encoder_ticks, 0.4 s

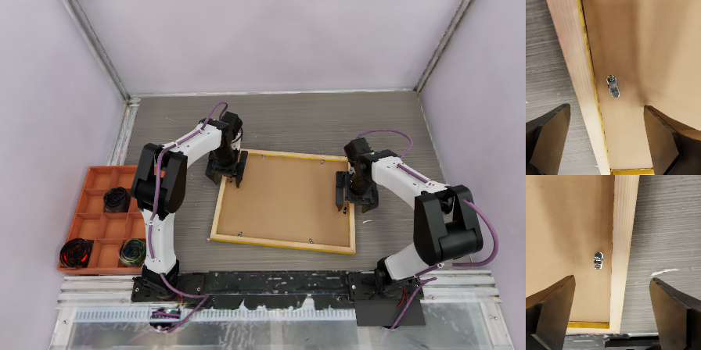R joints 14 87 51 -47 2 19, 230 -238 43, 13 0 -99, -8 -100 -1, 68. L joints -24 118 86 -54 0 -13, 336 152 29, 6 -4 -100, -17 -98 2, 68. Camera -172 15 954, 50 2 -87, -1 -100 -2
2208,3039,2633,1513,2070,2264,68,1779,3395,3032,1436,2049,1898,68

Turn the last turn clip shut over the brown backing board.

2202,3032,2638,1517,2090,2283,68,1793,3366,3031,1436,2020,1883,68
